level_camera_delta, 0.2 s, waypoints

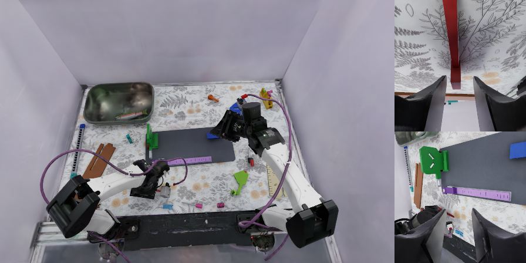R 81 731 399, -57 61 55, 74 67 4, 38. L -262 941 228, -25 97 1, -9 -2 -100, 37. Camera 966, 1 88 48, 100 -1 0

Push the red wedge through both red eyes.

R500500500500500500501 L498504505501499501501
